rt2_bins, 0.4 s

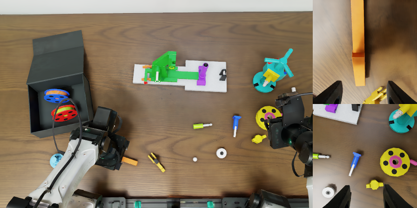R 234 -270 212, 56 11 -82, 19 -98 0, 33. L 165 167 52, -3 -25 -97, 94 -33 6, 44. Camera 42 40 915, 33 2 -94, 0 -100 -2

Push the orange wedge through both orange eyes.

0 128 128 128 128 128 128 162 128 127 120 128 131 129 131
